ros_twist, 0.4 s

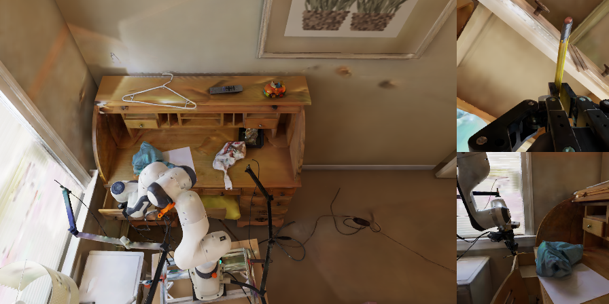R 422 416 213, 21 8 -98, -52 85 -4, 6. Camera -377 -51 1838, 56 -8 -83, -14 -99 1

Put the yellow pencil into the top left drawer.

twist: {linear: {x: 0.106, y: 0.017, z: -0.126}, angular: {x: -0.40, y: 0.00, z: 0.53}}
gripper: {position: 0.000}
